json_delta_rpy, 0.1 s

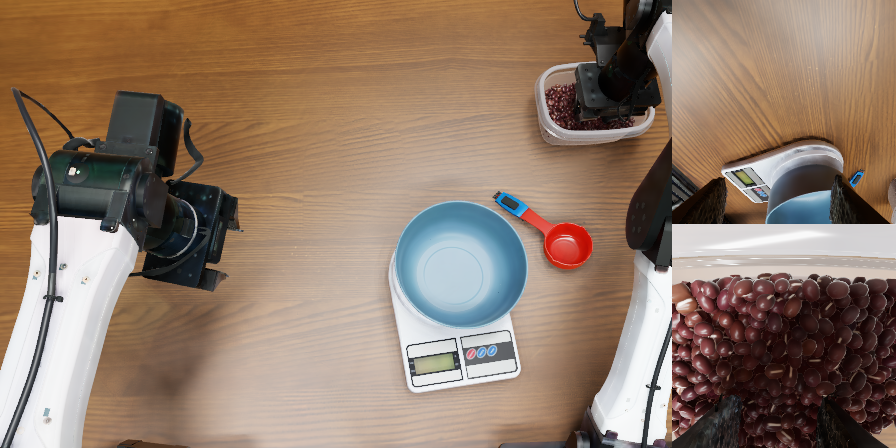R 481 -336 54, 3 3 -100, 3 -100 -3, 32. L 250 167 209, 8 -29 -95, 96 -25 16, 48. Camera 33 42 912, 33 0 -95, -4 -100 -1

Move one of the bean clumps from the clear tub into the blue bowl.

{"right": {"position": {"x": -0.2, "y": -0.3, "z": -0.2}, "grip": 0.36}}
